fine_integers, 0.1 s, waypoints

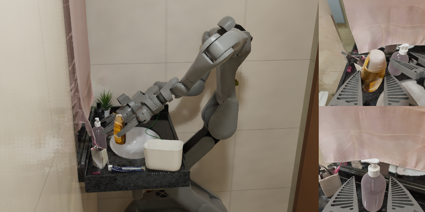R 660 129 116, 85 31 -42, 34 -94 0, 90. L 561 256 155, 79 1 -62, 0 -100 0, 61. Camera 534 1786 836, -10 -93 -34, -99 10 0
66021,12892,11601,-24576,-4339,-15758,8987,56097,25573,15508,-28222,-37,-13697,6105

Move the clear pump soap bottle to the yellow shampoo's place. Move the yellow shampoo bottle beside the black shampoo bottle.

62034,11297,14201,-24733,-4129,-15733,9205,56116,25567,15455,-28275,11,-13614,2109
